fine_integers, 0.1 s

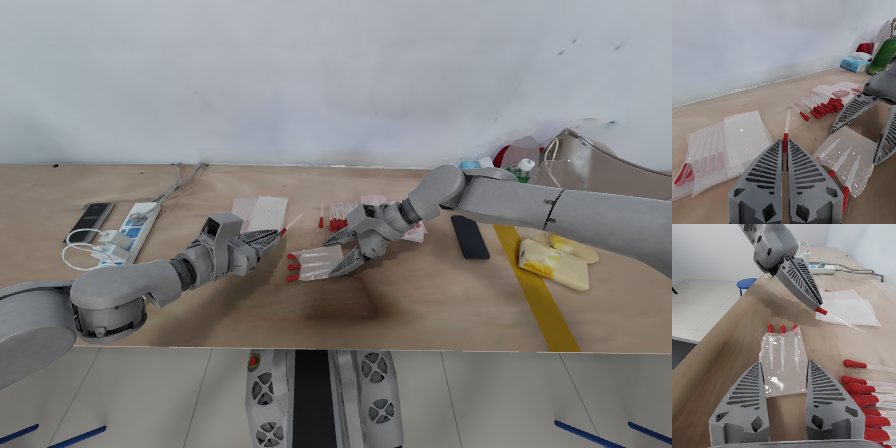R 328 -88 20, -1 72 -69, 100 1 0, 81. L 402 50 63, 60 -50 -62, -64 -76 -1, 7. Base. Camera 79 -75 566, 55 -7 -83, -16 -99 -2
32815,-8813,2022,-17418,-17512,-7394,8053,40224,5007,6317,24377,-9013,11823,717,0,0,0

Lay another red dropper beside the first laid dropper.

32813,-8813,2018,-17403,-17515,-7406,7765,40596,2612,6191,25289,-7496,12194,436,-15,6,-2
